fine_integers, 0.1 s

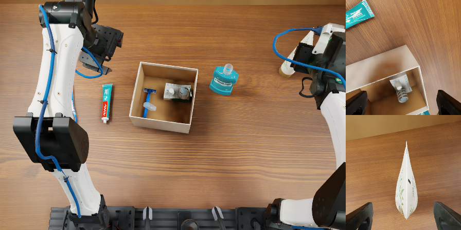R 452 -341 202, 75 -16 -64, -21 -98 0, 58. L 429 207 205, 17 -22 -96, 90 -36 25, 69. Camera 31 37 927, 30 0 -95, 1 -100 0
45233,-34069,20205,27516,-2932,12933,5844,42856,20749,20463,23833,15740,343,6910

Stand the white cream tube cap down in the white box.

47845,-34706,17872,27476,-3025,12939,5770,42856,20749,20463,23844,15732,341,6994
